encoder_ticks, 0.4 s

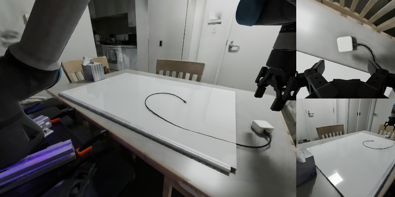R joints -235 -47 69 -112 -90 12, 539 -537 115, -1 1 -100, -92 -39 0, 85. Camera 38 -443 296, 72 54 -44, 60 -80 -1
-625,1511,2838,779,1021,2188,85

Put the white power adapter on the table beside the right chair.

-625,1506,2834,780,1021,2189,85
